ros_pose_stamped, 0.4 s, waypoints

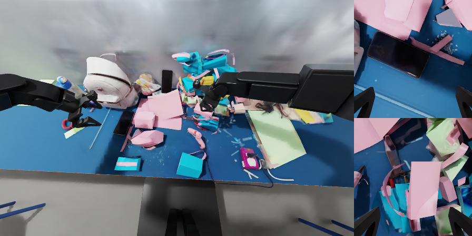R 566 -122 147, 18 17 -97, 87 -48 8, 77. L 475 376 176, 12 -40 -91, -96 -29 0, 90. Base. Camera 218 26 602, 50 0 -87, 1 -100 0
right_pose: {position: {x: 0.5655, y: -0.1219, z: 0.1467}, orientation: {x: -0.852, y: -0.509, z: -0.122, w: 0.028}}
right_gripper: {position: 0.0775}
left_pose: {position: {x: 0.4747, y: 0.3760, z: 0.1764}, orientation: {x: 0.786, y: -0.581, z: 0.170, w: 0.128}}
left_gripper: {position: 0.0904}
base: {forward: 0.0000, left: 0.0000, turn_left: 0.000}

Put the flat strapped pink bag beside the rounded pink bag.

right_pose: {position: {x: 0.5718, y: -0.1361, z: 0.1456}, orientation: {x: -0.859, y: -0.494, z: -0.127, w: 0.031}}
right_gripper: {position: 0.0784}
left_pose: {position: {x: 0.4747, y: 0.3759, z: 0.1764}, orientation: {x: 0.785, y: -0.581, z: 0.170, w: 0.129}}
left_gripper: {position: 0.0918}
